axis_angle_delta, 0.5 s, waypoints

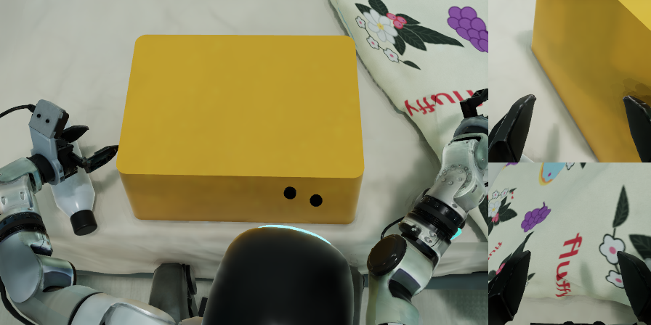R 478 -294 643, 79 -41 -45, -61 -52 -60, 77. L 310 364 602, 80 -41 -43, -37 -91 18, 77. Camera -1 -3 1351, 39 13 -91, 23 -97 -3

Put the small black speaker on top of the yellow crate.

right position: -8.1 2.1 -6.8; rotation: 0.36 0.78 -0.51 37.9; gripper: 7.8
left position: 0.0 0.0 0.0; gripper: 7.8
